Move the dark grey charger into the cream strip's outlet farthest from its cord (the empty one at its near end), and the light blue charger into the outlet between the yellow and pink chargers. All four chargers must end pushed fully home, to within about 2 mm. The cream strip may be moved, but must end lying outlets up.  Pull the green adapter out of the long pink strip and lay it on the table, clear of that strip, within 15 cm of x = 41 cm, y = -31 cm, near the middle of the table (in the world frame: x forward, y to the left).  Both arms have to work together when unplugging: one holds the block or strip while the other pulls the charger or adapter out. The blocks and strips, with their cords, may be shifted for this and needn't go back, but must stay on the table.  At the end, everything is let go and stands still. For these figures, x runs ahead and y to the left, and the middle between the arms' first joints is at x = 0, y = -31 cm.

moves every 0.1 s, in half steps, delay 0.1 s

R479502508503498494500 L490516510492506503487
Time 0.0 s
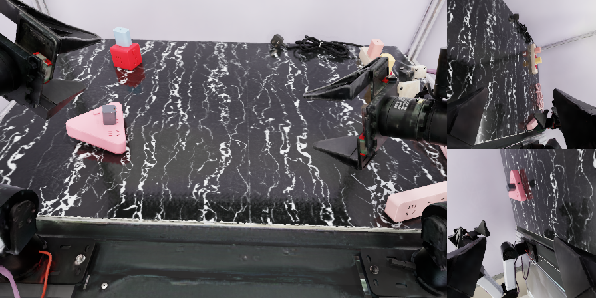C544 R536578348433536565530593480088 L450555352533516593549413497088

R459506514505496489500 L482532519483512506487
R409510535512492473488 L463572545462528511460
R373502561523492461488 L466606553444554516467
R344486589537494455481 L469626562433578516460
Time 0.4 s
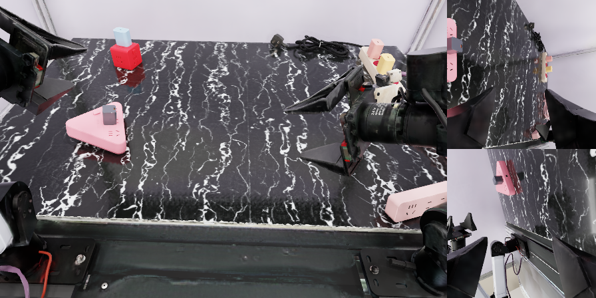C544 R525587346433551554547586477077 L439567361527537589551416519046

R332462616551496458489 L465616563438588516465
R326448628558496462483 L461598568452590518460
R322442626560494463490 L445592569458582521476
R316454618554490458484 L452568551472564518494
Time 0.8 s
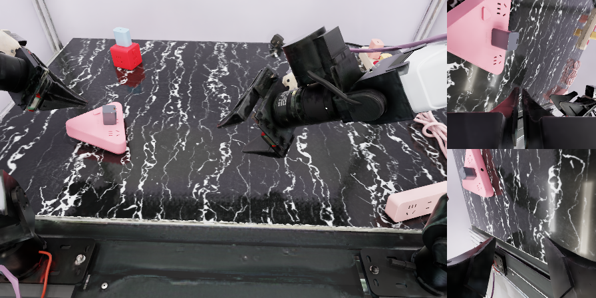C544 R497591359442561555570571495057 L432590373553570548562429534000

R316474604550488451490 L461548532479550516500
R324488595544486445490 L483520503490532510500
R337500588538486440500 L496500490494520506500
R351506579535486437500 L504492487499514501500
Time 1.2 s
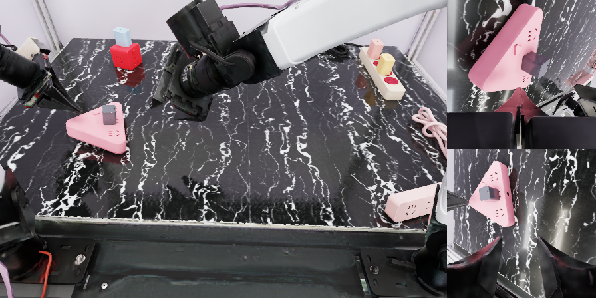C544 R464590373450561561583553515045 L426597378555577533572436528000

R360510574532486434500 L505488491500510500500
R402512553525490441500 L506486497501508499500
R442512535520492450500 L506486500501506499500
R498512514510498460500 L506486500
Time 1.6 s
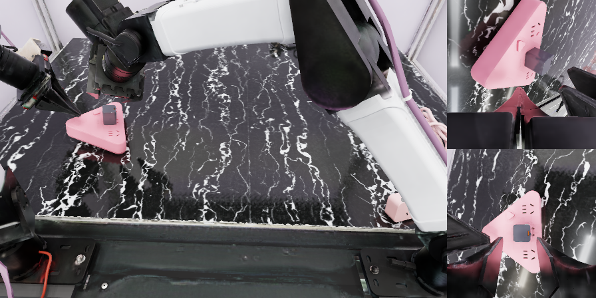C544 R439593383458563566591531528045 L426597377555577531573437526000

R519496509506500473500 L507492498
R524486504505502483500 L506494497
R516478504505502491500 L504496498
R507474507507502496500 L501496501
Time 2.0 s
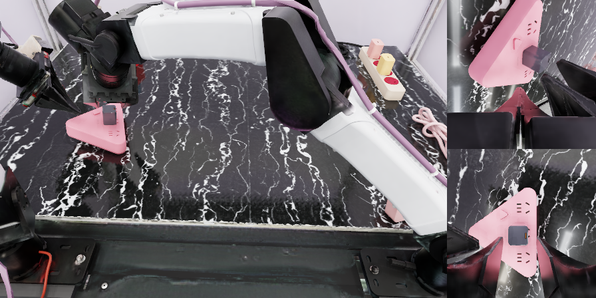C544 R441596383465567565593520530045 L426596377556577529573437526000

R502470510508502500500 L502496504
R500472508507502501500 L502496504
R500484506 L502498504
R500490503
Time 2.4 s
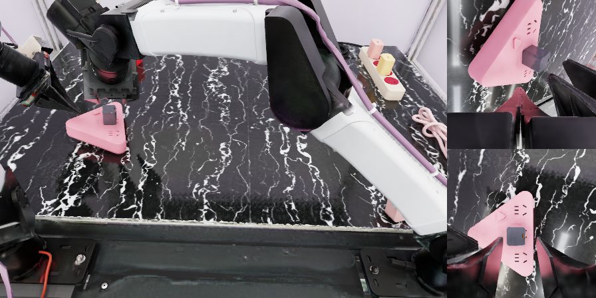C544 R442594384466566567594518529045 L426596377556577530573437526000

R499490501
hold
hold
hold
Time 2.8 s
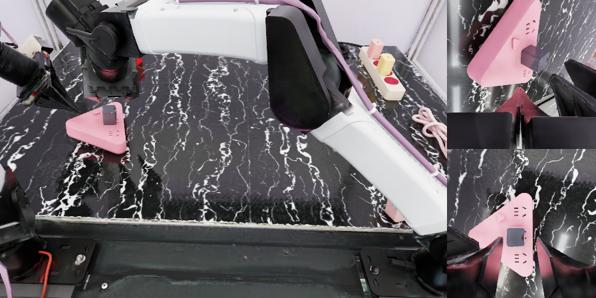C544 R441593384466565568594518529045 L427596377556577530573437525000

R492508500 L503504503
R484518502 L504508504
R477542503 L512518511
R475574503 L515528517
R482586499 L517538519
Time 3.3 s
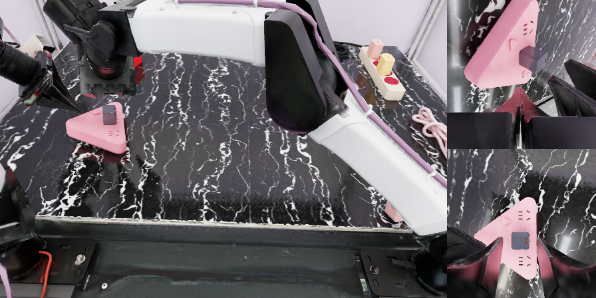C544 R440594385465564568594519529045 L428596378557577530574436523000

R483576498 L516544515
R484542496 L514546508496496499500
R486520498 L511546503494494500500
R490516499 L507540498494494500500
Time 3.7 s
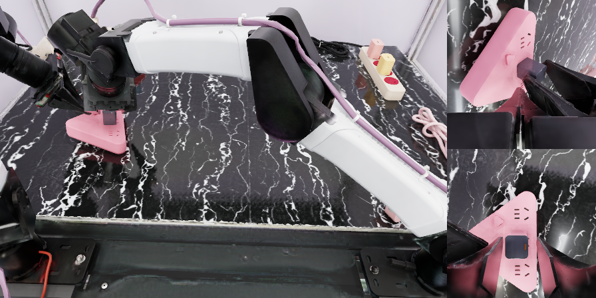C544 R438601385466565568594518529045 L430600381557576530574436523000

R494520497 L504536496494496500500
R496520499 L494546486489496506500
R496522499 L485560475483496512500
R497522497 L487556473483496512500
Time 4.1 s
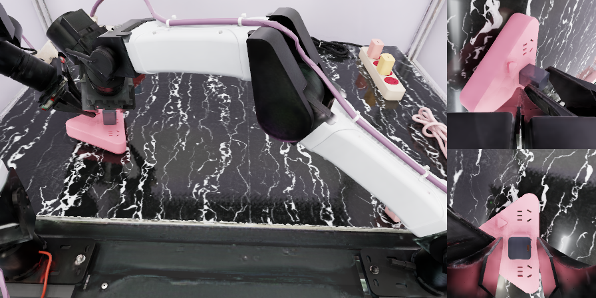C544 R438601386465564568594519530045 L431603381557577530574437523000

R498524496 L487546476486496512500
R501522496497500497469 L490532482490498510500
R501516496499500499469 L491528486492498509500
R501506499499502499479 L491528486492498509500
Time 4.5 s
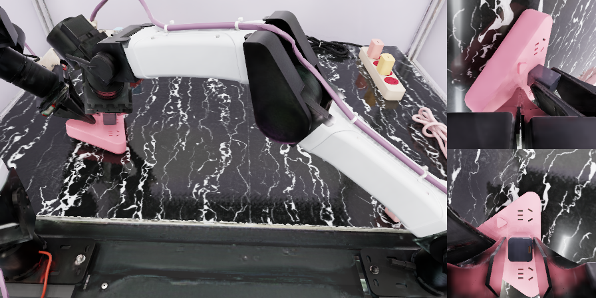C544 R437603385466565568594518529027 L430605380555578528574438525000

R501504499499500501488 L491528486492498509500
R501504499497500500488 L491528486492498509500
R501504499497500500488 L491526486493498507500
R501504499 L493526485493498507500
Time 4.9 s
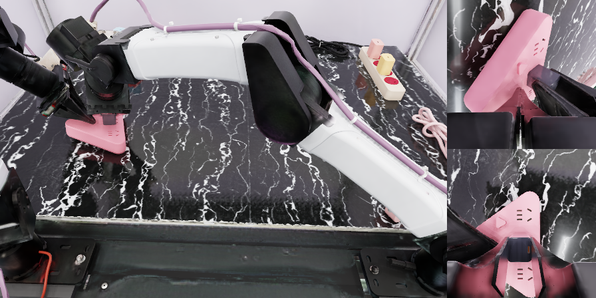C544 R437603385466564569594518529027 L430605380555578528574438526000

R501504499 L493526485493498507500
R501504499 L491526486493500507500
R503504497 L491526486495500509500
R501504496 L491526486495500509500
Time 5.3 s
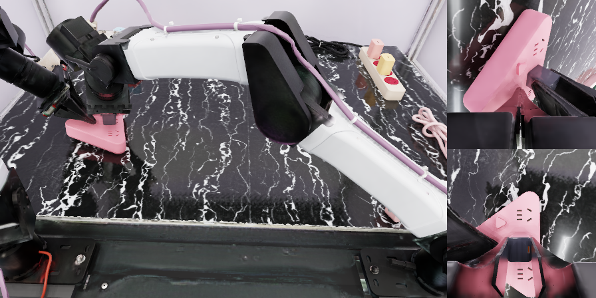C544 R437603385466564569594518529027 L431605380556578529574438526000

R501504496 L482542475488500516500
R501504496 L474560464481500523500
R499480507503502506490 L466572454478502529500
R496454516507504510490 L460584446473502535500
R494430524513506515490 L460582446473502535500
R492406531516508521490 L459582447474502533500
R491388538520510525490 L460582446474504533500
R490366546525512529490 L460582446474504533500
R491350550528514532490 L460582446474504533500
R492334555529516536490 L460582446474504533500
R504316559529516536490 L460582446474504533500
R516296562531516535490 L460582446474504533500
R516296562531516535490 L460582446474504533500
R514298560531516535490 L460582446474504533500
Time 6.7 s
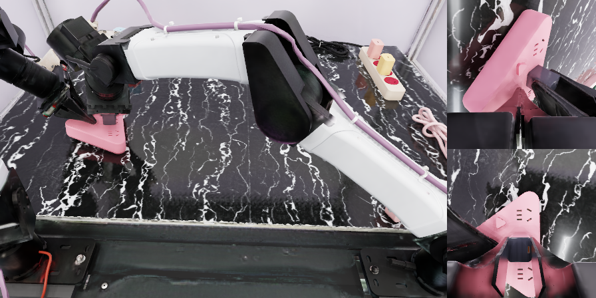C544 R437603385466564569594519528027 L431605380556578529574438526000

R514298560529516533490 L460582446474504533500
R514298560529516533490 L460582446474504533500
R514298560531514532490 L460582446474504533500
R514298560531514532490 L459582447474504533500
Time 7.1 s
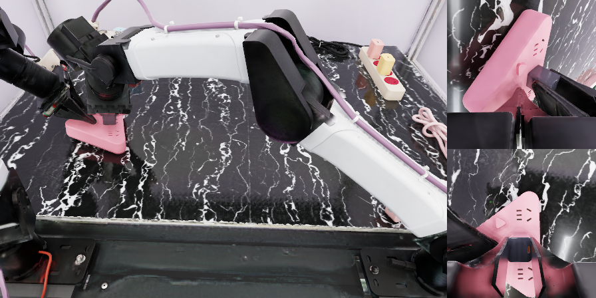C544 R437603385466564569594520528027 L431605380556578529573438526000

R513300559531514532490 L460582446474504533500
R511304558531514532490 L460582446474504533500
R510308554529514530490 L459582444473504535500
R504358534520510525490 L459582442471504533500
R487478479502494504490 L459582442471504533500
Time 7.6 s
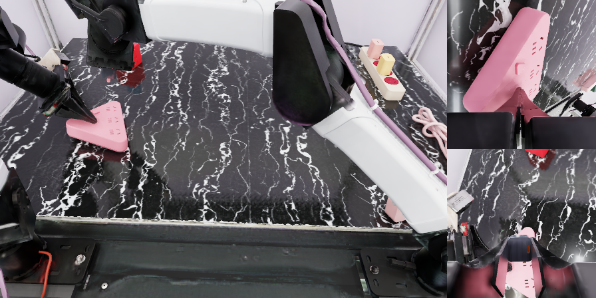C544 R442572399466545583592532521028 L431605381556578530573437526000

R463602437483482481490 L457582443471504533500
R450666425474476467490 L459582442471504533500
R465658442474480470490 L459582442471504533500
R488628475480488475490 L459582442471504533500
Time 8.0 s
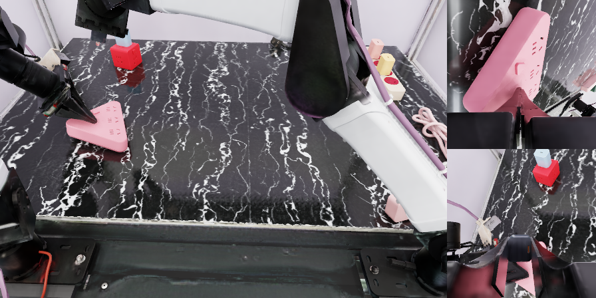C544 R437567394461541583590534525028 L431605381556578530573437526000

R507580501485496486490 L459582442471504533500
R515528519493502496490 L457582443471504533500
R509490520 L459582442471504533500
R503478511502502507490 L459582442471504533500
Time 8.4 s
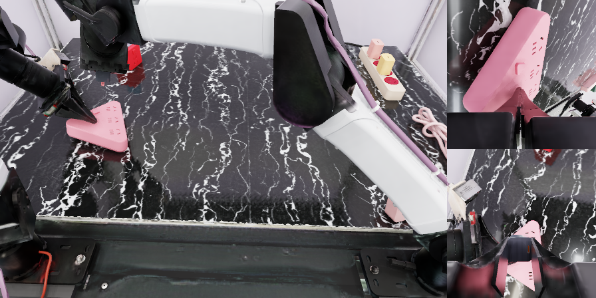C544 R440580394464551578593527525028 L431605381556578530573437526000

R494476500504500507490 L459582442471504533500
R489476495504500507490 L459582442471504533500
R489476495504500507490 L459582442471504533500
R491478497503500506490 L459582442471504533500
R494478500503500506490 L457582443471504533500
R494478500503500506490 L457582443471504533500
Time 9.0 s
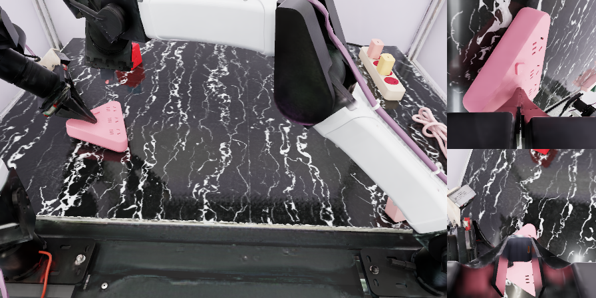C544 R440580394464551579593528525028 L431605381556578530573437526000

R496482499 L457582443471504533500
R496482499 L457582443471504533500
R499484499 L459582442471504533500
R499486499 L459582442471504533500
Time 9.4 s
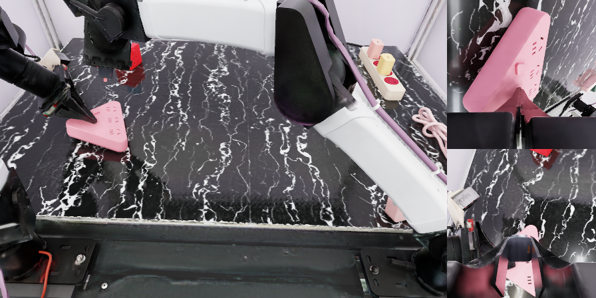C544 R439579395463549579592529525028 L431605381556578530573437526000

R503492500 L459582442471504533500
R503494500 L457582443471504533500
R503494500 L459582442471504533500
R523494505501502499490 L474554461481502523500
R543496510500504497490 L487528479490500510500
R594498520498506493490 L496510490497500503500
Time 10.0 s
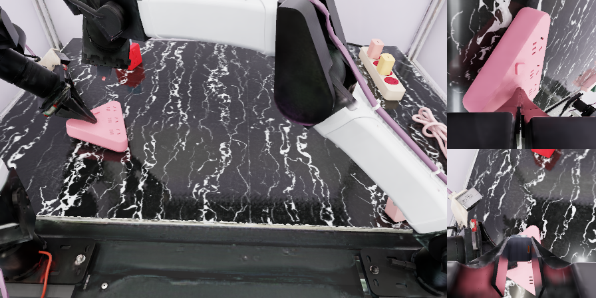C544 R440579394463550579593529525028 L431605381556578530573437526000

R629494529497508492490 L504492498503500497500
R667490548497510492490 L498476496
R680484560498510493490 L493462493
R680494558498508493490 L485430505506502503514
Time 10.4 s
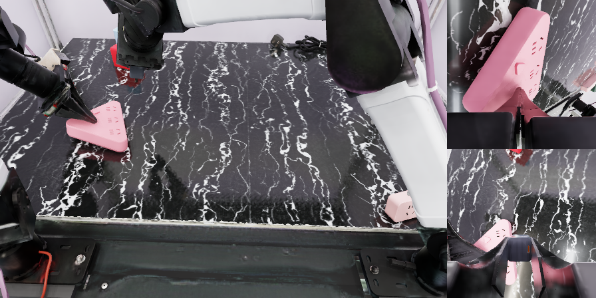C544 R463578398471554579595525518028 L431605381556577529573437526000

R671508546497504489490 L478398518511506505507
R665520538494502486490 L476392574530512518520
R668528535493500485490 L480404614543518527512
R672530534491500483490 L491430646552524535530
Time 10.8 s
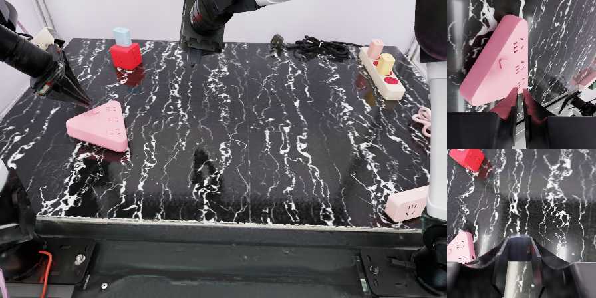C544 R488575405478555581597522511028 L429594387554578533576438520014

R676528535491500483490 L502450667555528541520
R674526535491500483490 L499466684561528544532
R666528531490498482490 L491468695563526546520
R668534527490496482490 L484458703569526546524
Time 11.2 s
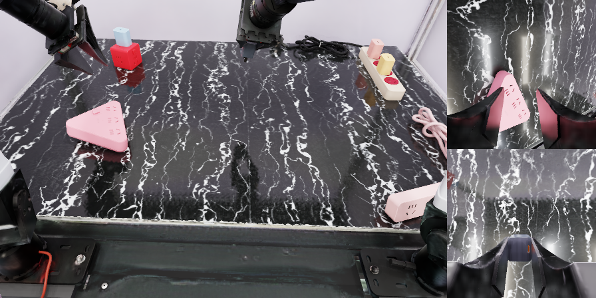C544 R517575412487558581599517504028 L430587410546577544587451495051

R669538525487496482490 L484450711572526549512
R670540524485496481490 L487446705573528548510
R666538525485496483490 L490446700572528549500
R666542520484494482490 L489450660560522541500
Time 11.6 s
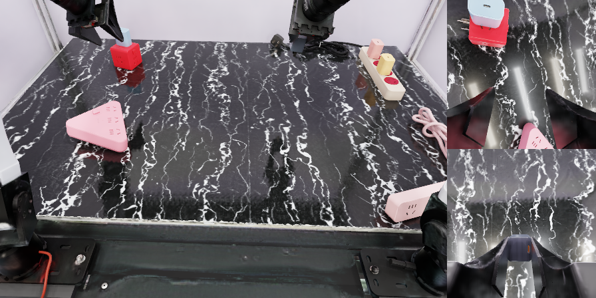C544 R549576420497560580599510496028 L430584442538568562592478468070

R665542518483494483490 L486456625550516534500
R665544518483494483490 L488462574535510522500
R662544521481494485490 L486462547524506515500
R645548525484492488490 L490464531519502509500
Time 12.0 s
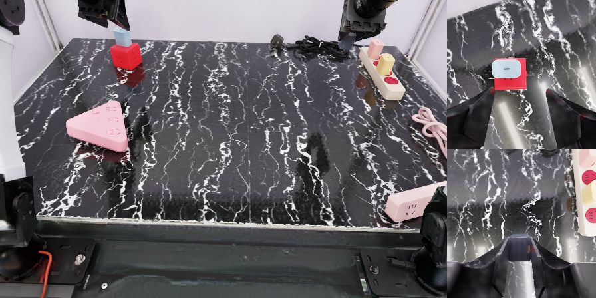C544 R578575424506562579599503490028 L430583454535563569591494460070

R628562522483488492490 L492466526516502507500
R594572512482486496490 L493470521514500505500
R568568507483484500490 L493472521513500504500
R535556503486484500490 L495474520513500504500
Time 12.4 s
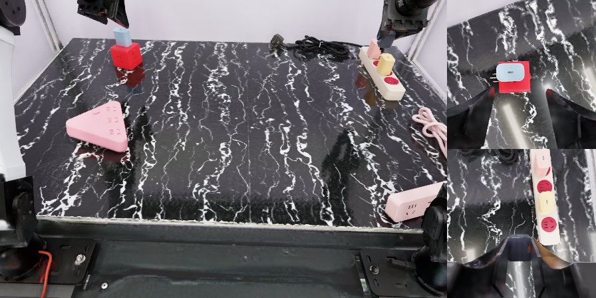C544 R597577427510563577599498488028 L429582456534562570591496459070

R516548501487486502490 L496480516510500501500
R503544500489488503490 L497490509
R501544499489490503490
R503548497487492505490
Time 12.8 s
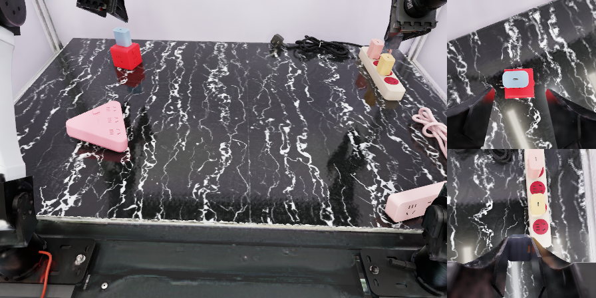C544 R600578428508563577600497492028 L429579458534559574591500459070

R503548497487492505490
R503548497487492505490
R501548499487492505490
R501548499487494505490
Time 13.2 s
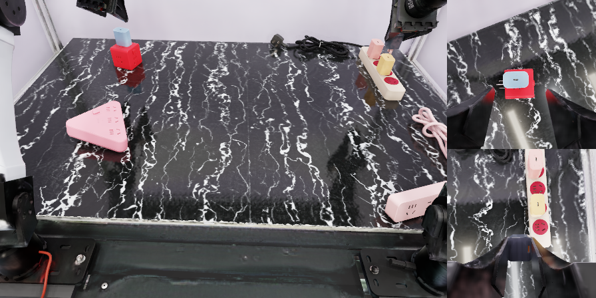C544 R600578428507563577600498493028 L429578458534559574591500459070

R501544496489496503490
R498532493492496503490
R498510496
R497500497
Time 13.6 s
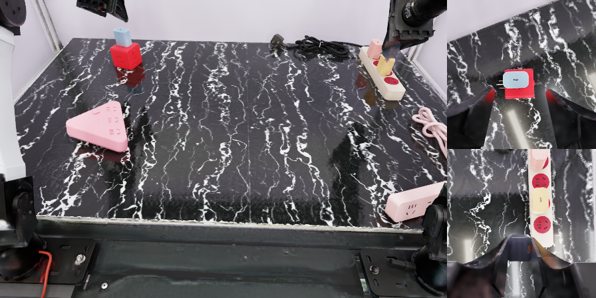C544 R600584428505567574600499495028 L429578458534559574591500459070

hold
hold
hold
R513500510502500504490 L502504507
R526500519502500507490 L502506518500496500500
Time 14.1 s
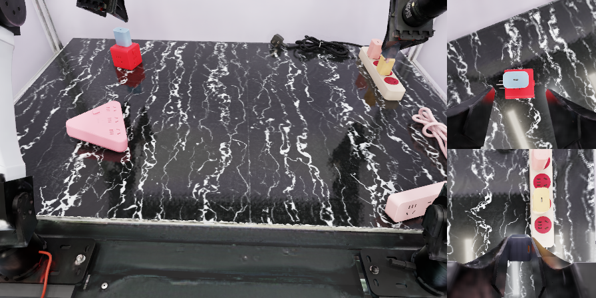C544 R600584428503567574600499496028 L429578458534559574591500459070

R545510531503500511490 L501514531500494500500
R556518542505498513490 L500524538497490500500
R542534531504498510490 L501540528497490500500
R525544521503496506490 L503554514496492499500
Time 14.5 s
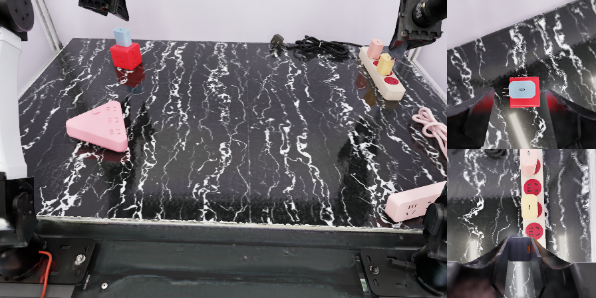C544 R609587432501567574600505494028 L428581464532557575592501461070

R506544514506496503490 L506566500496494499500
R500548514507494501490 L504572498
R497552509506496500490 L504566498
R496554507 L504550501
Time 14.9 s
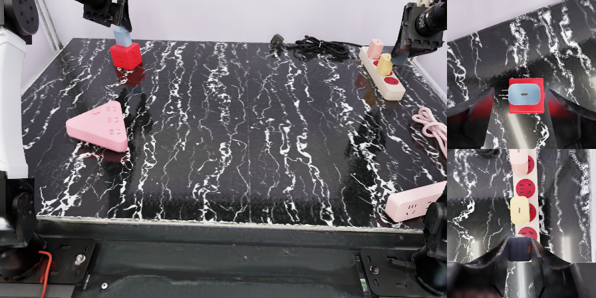C544 R610592432500566575600506495028 L428589464531559574592500461070

R497536506 L504528504
R499518507 L504520501
R499508507 L504520498
R497508506 L506522494496496499500
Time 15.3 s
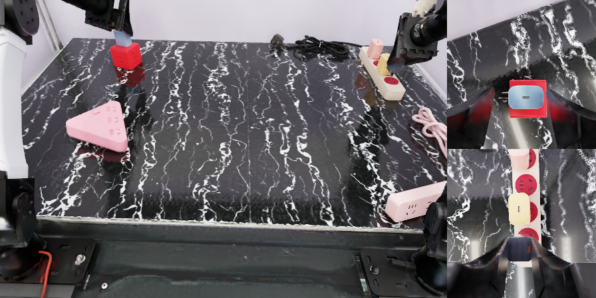C544 R610596433499566575600506495028 L428591465531557576592501462070

R497512503 L505524491493496499500
R497512500 L505526491493496499500
R497512500 L505522491493498499460
R497508500 L504516496496498499460
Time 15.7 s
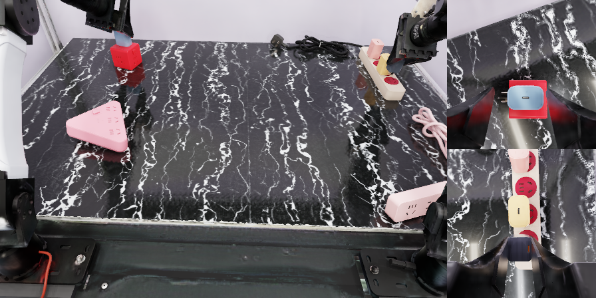C544 R610597433499565576600506496028 L428593464530558575593500463059

R499504501 L501508499497500500471
L499506499497500500489
L499506499497500500488
L499506499497500500488
